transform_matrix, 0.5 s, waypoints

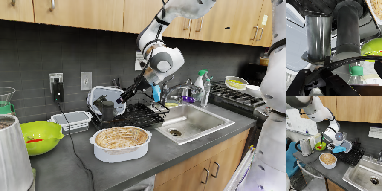R 626 -32 329, 63 39 -68, -55 83 -3, 77. Camera 29 532 615, 60 -74 -30, -76 -65 8
matrix: -0.552 -0.552 0.625 0.626 -0.395 0.833 0.387 -0.032 -0.735 -0.033 -0.678 0.329; gripper: 0.077

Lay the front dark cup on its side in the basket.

matrix: -0.557 -0.554 0.619 0.671 -0.386 0.833 0.397 -0.002 -0.735 -0.017 -0.678 0.269; gripper: 0.076
